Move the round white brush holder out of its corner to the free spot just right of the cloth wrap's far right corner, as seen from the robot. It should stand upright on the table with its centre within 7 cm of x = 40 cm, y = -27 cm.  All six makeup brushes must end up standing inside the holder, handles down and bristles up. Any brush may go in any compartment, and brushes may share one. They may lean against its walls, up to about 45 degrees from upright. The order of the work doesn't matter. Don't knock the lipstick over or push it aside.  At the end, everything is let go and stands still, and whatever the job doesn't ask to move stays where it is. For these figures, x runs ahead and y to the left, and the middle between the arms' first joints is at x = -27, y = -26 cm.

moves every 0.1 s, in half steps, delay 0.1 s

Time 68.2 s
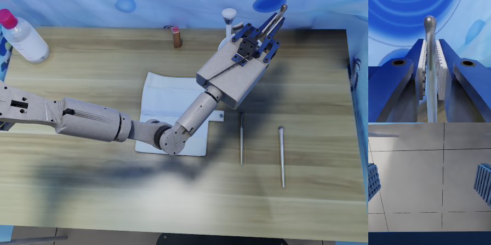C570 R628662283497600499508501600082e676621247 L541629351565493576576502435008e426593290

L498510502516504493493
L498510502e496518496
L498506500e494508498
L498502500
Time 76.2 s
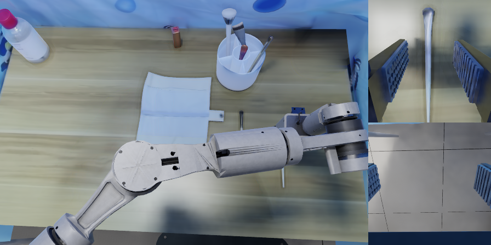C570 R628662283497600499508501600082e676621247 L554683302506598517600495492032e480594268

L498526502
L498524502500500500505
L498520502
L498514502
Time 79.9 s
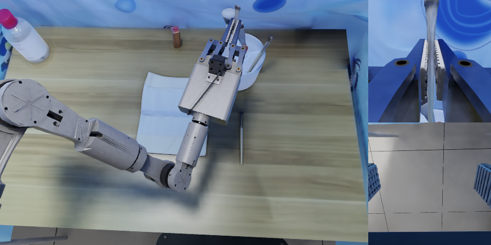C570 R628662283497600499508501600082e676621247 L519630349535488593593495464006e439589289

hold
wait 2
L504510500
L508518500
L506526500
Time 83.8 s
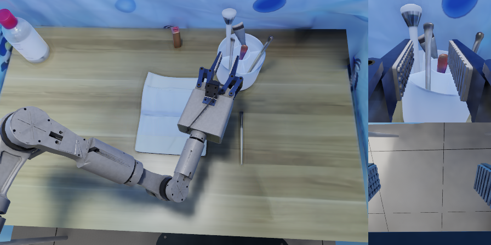C570 R628662283497600499508501600082e676621247 L517654344535509593593490466039e431607287

L500474458466498508500
L504474466465496510500
L510474471464496508500
L512476473464498508500
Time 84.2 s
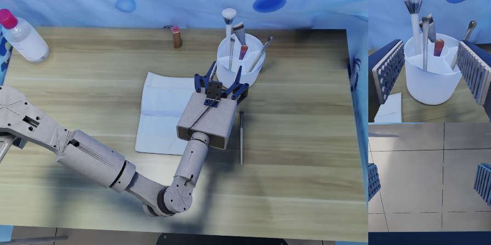C570 R628662283497600499508501600082e676621247 L517650336530535589595489472049e429596289

L509480481466496508500e500458504
L508484492482498503500e498486502
L506492498
hold
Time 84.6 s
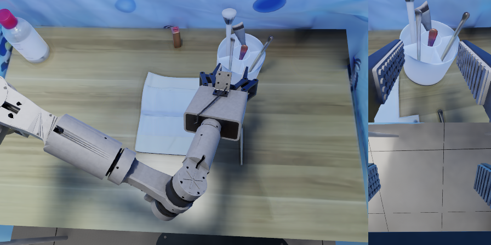C570 R628662283497600499508501600082e676621247 L519646332528552581596487475049e429587290

hold
hold
L502498502e504500500
L505492512500496502500e510502499
L509486523500494504500e520506497
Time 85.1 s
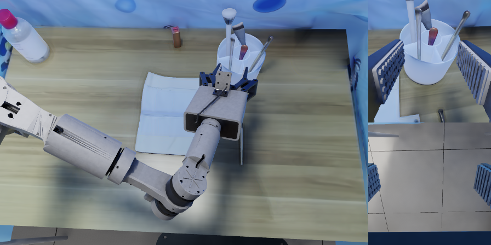C570 R628662283497600499508501600082e676621247 L518647333526553581596488476049e430588290

L516482533500492504500e526508497
L516480541498488504500e532510494
L516480539494488506500e538512494
L514484539490486507500e544514491
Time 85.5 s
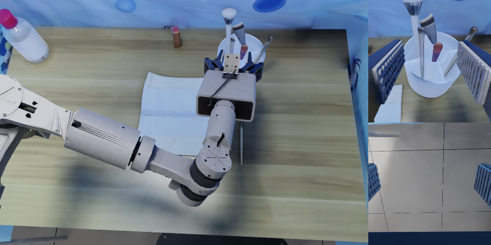C570 R628662283497600499508501600082e676621247 L521643342517555582599493484049e436590289

L512492535484484507500e547514489
L509504525478486507500e551516487
L511516515472486506500e553518483
L508532502466488506500e555518481
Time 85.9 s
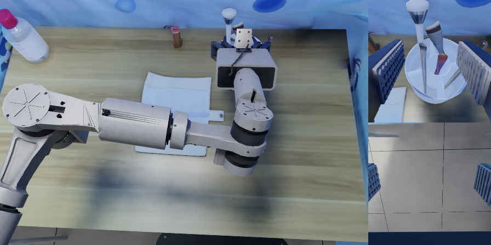C570 R628662283497600499508501600082e676621247 L522643348506566575600497495049e445593287

L507544484462492506500e553518479
L508556469458494506500e553518477
L509564455454496505500e553518475
L511570441452498503500e547518475
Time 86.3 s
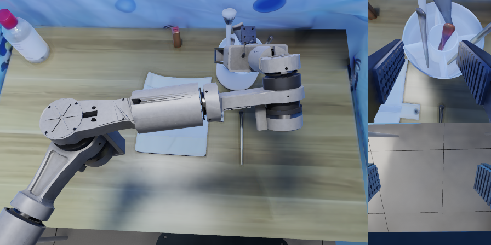C570 R628662283497600499508501600082e676621247 L523655342497587549600503501049e457597282

L514568431454502499500e541518476
L515566421456504499500e537518476
L515560421460504498500e535514478
L516550427464506498500e531512480
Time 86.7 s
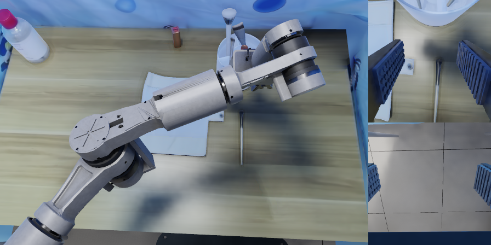C570 R628662283497600499508501600082e676621247 L526669327498598517600503497049e466600277

L512540435470504498500e525510483
L509528449478502497500e515510487
L506516474488502499500e508506494
L503506490e504502498
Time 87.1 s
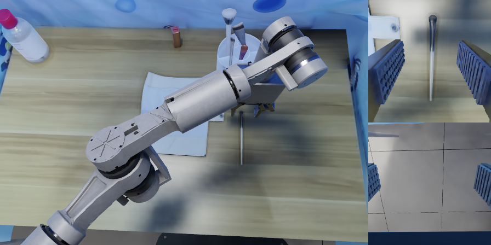C570 R628662283497600499508501600082e676621247 L528675317499600501600501494049e470602274

hold
hold
hold
hold
L502510500500500500475
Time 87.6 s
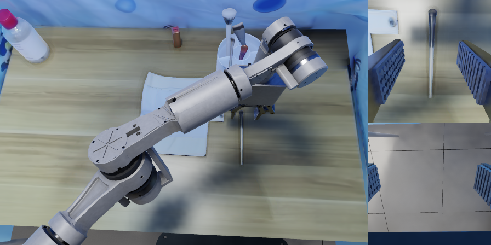C570 R628662283497600499508501600082e676621247 L528676316499600500600501494049e470602274

L502518498500500500475
L500522498500500500484
L500524500
L500524500500500500505
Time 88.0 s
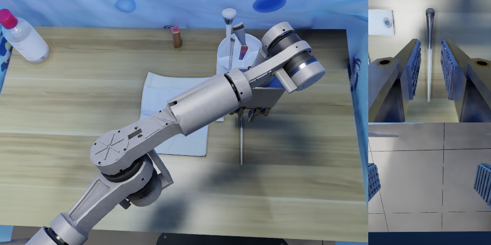C570 R628662283497600499508501600082e676621247 L529679316500600500600500494022e471604273

L500524498e492502504
L500524498e492500504
L494524504
L498522500
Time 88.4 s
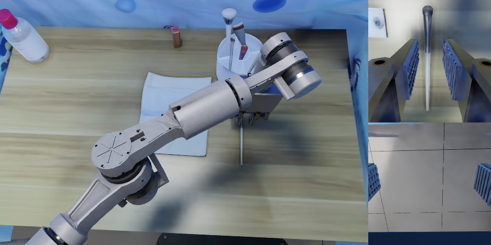C570 R628662283497600499508501600082e676621247 L529684315500600500600500494023e471605273

L498524500
L500522500
L500520498
L500516500
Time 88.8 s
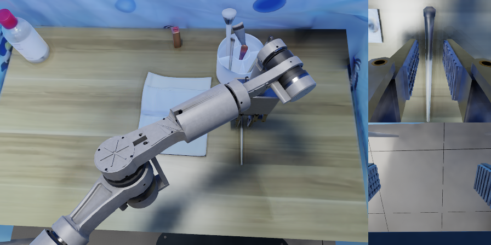C570 R628662283497600499508501600082e676621247 L529689315500600500600500494023e471606272

L500512500e496496504
L500506498500502500477e494492506
L496502502502502502477
L500500502500500500488
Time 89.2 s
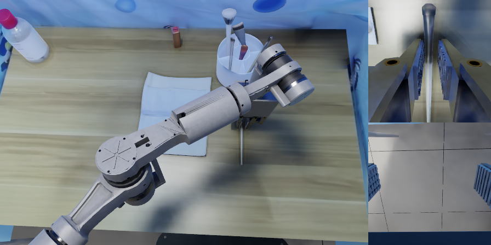C570 R628662283497600499508501600082e676621247 L528691315499600500600501494006e471606272

L500500500500500500494
L500500500500500500494
L498500502500498500494
L500466502
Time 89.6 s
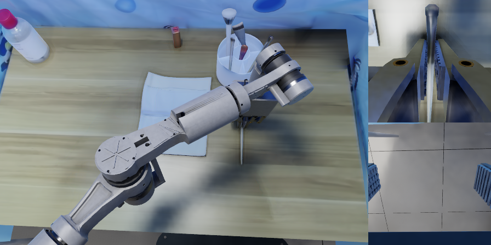C570 R628662283497600499508501600082e676621247 L529691315500600500600500494006e471606272

L500434504
L501420514516502497494
L501422518532502494494
L495428522538504494494
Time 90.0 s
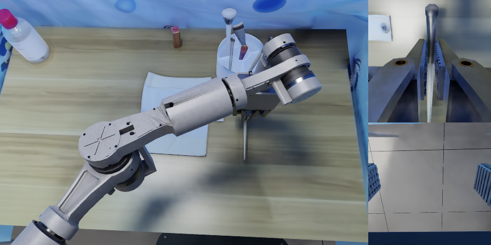C570 R628662283497600499508501600082e676621247 L529676317502599511600499494006e463601278

L493430522538504496494e444472533
L495432522536504496494e457466525
L494432526538504496494
L498434526538504494494
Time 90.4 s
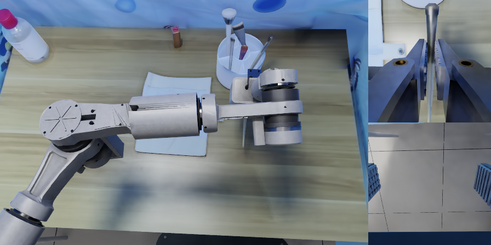C570 R628662283497600499508501600082e676621247 L528663322505594535600498492006e453598283

L498438528536504496494
L496442528536502496494
L496444528538502496494
L496450528538504496494
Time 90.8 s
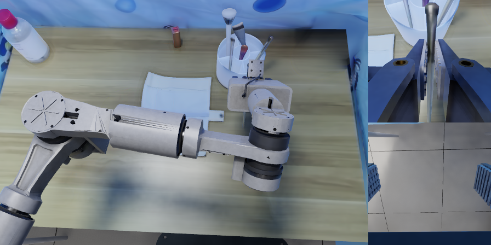C570 R628662283497600499508501600082e676621247 L527649329509577563599497489006e448595286

L496456528536504496494
L496462528534502496494
L496468528534502496494
L496474526536502496494
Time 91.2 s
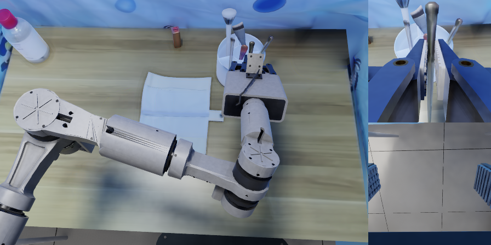C570 R628662283497600499508501600082e676621247 L527640335513559579599497486006e446595286

L495482524536502496494
L495486524536504496495
L495488522536504496495
L495490520536502496495
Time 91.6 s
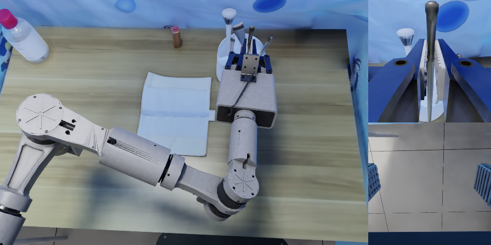C570 R628662283497600499508501600082e676621247 L526634341517531594599498483006e444600286

L495492518536502496495
L497494514536502498495
L497496512536502498495
L498502506520502499495
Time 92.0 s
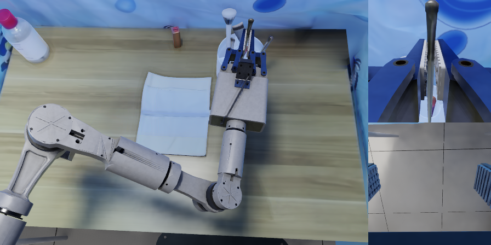C570 R628662283497600499508501600082e676621247 L526631344519507598598499481006e443605285

L498508500
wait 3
L500512500498500500495
L502524502496500500495
L502528502494500500495
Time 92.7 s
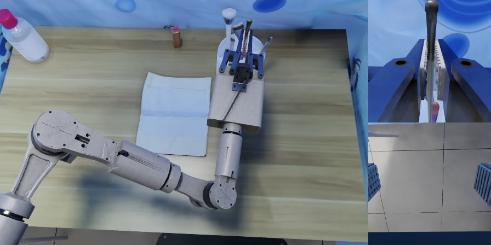C570 R628662283497600499508501600082e676621247 L525634345519502598598500481006e444608284

L500522502
L500522502
L500526502496500500495
L502530502
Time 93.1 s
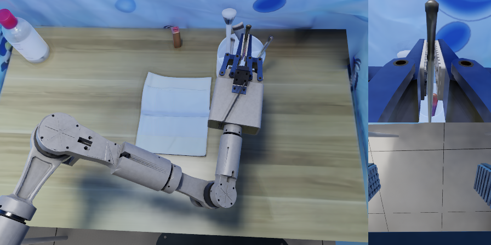C570 R628662283497600499508501600082e676621247 L526638345519505598598500481006e444609283

L502520502496500500495
L500524500
L500526502496500500495
L500530502
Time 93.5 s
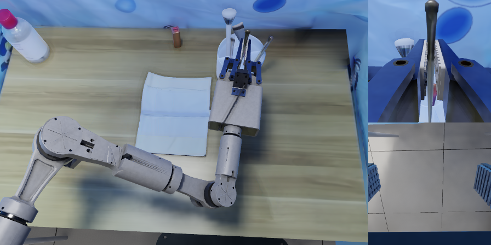C570 R628662283497600499508501600082e676621247 L526643346519508598598500481006e444611283

L500522500496500502495
L502524500
L502526502496500500495
L500530502
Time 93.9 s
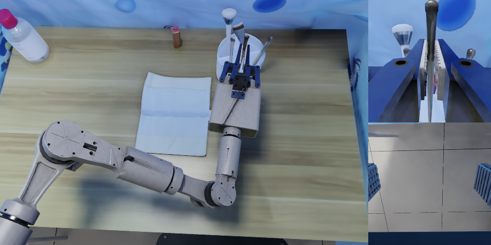C570 R628662283497600499508501600082e676621247 L526649346519511598598500480006e444613282

L500522502496500500495
L500524500
L500526502496500500495
L502526502
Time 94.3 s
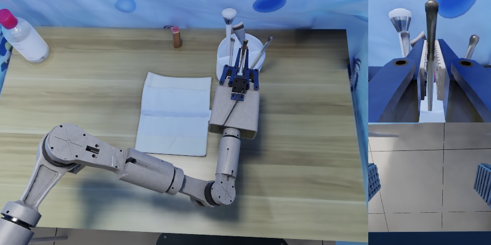C570 R628662283497600499508501600082e676621247 L526654347519513597598500481006e445615281

L500522502496500500495
L500518500
L500514500
L500508500498498500521
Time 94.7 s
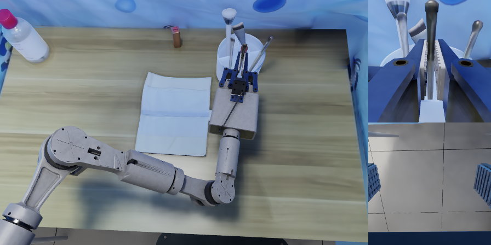C570 R628662283497600499508501600082e676621247 L526658347519515597598499481006e445616280

L500504500498500502521
L502500500500500500519
L500500500500500500505
hold
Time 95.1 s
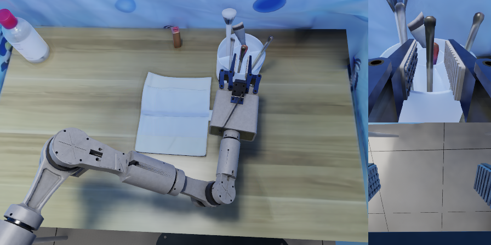C570 R628662283497600499508501600082e676621247 L527660347519516597598500481026e445617280

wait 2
L497488482
L492476464
L491464440
L486452425
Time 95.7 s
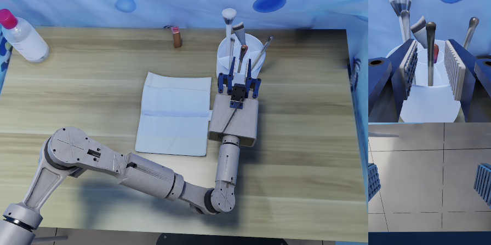C570 R628662283497600499508501600082e676621247 L525656341518516597598500481026e445616280

L487450419
L487448419
L493470452
L501494490
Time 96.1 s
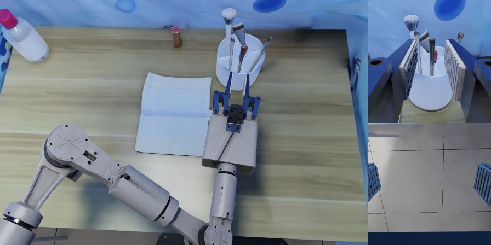C570 R628662283497600499508501600082e676621247 L522646326519516597598500481026e445615281

hold
hold
hold
hold
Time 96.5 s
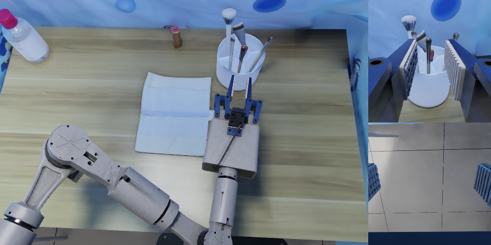C570 R628662283497600499508501600082e676621247 L523645324519516597598499480026e446615281

hold
hold
hold
hold
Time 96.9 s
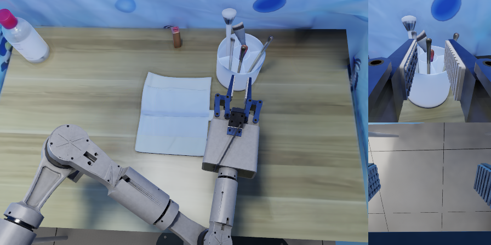C570 R628662283497600499508501600082e676621247 L522645324519516597598500480026e445615281

hold
hold
hold
hold
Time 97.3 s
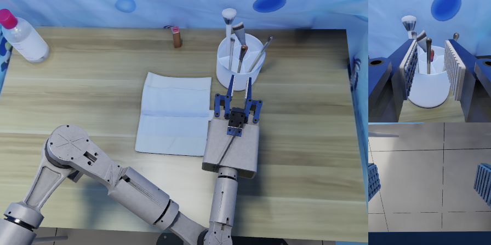C570 R628662283497600499508501600082e676621247 L522645324519516597598500480026e445615281

done
